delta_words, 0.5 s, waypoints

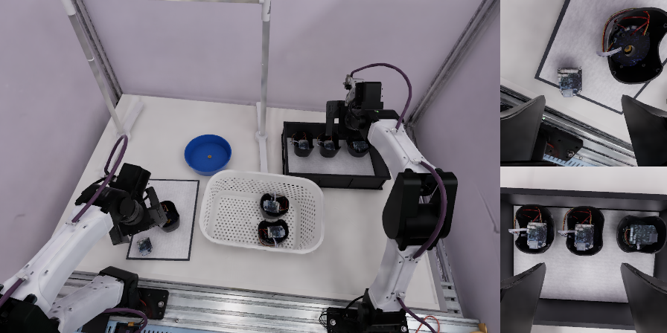R 304 709 628, -2 70 72, 100 0 2, 78. L -265 778 322, -14 94 32, 89 -2 46, 85. Camera 874, 2 83 56, 100 -3 0

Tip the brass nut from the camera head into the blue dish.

R right 0 close 1 L right 39 down 7 away 74 tipnear 33 cw 1 tipright 15 open 1
